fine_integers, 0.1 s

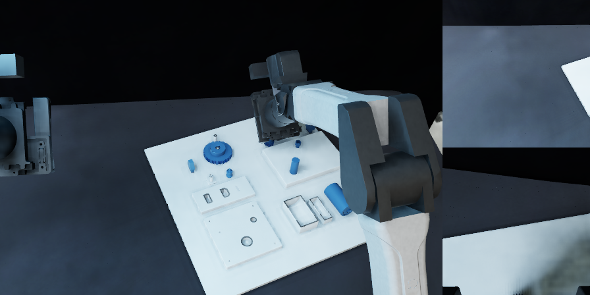R 548 -178 29, 64 8 -76, 13 -99 0, 33. L 338 243 220, 72 -3 -69, -3 -100 0, 74. Camera -119 3 709, 69 -8 -72, -10 -99 1
54832,-17819,2901,-29030,-1937,-10673,3330,33844,24292,22030,28729,-434,12321,7400

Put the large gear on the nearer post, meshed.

55122,-17791,2943,-28971,-1957,-10825,3433,33839,24295,22015,28742,-435,12299,7400
